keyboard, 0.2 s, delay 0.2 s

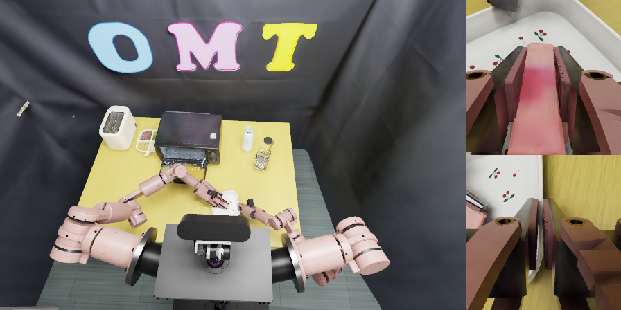R 61 1244 444, -40 76 51, 92 37 16, 4. L -19 1249 445, 72 62 -31, -40 0 -92, 18. Camera 1276, 2 85 52, 100 -2 0

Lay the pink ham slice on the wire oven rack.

R> x4 L> r12 x6
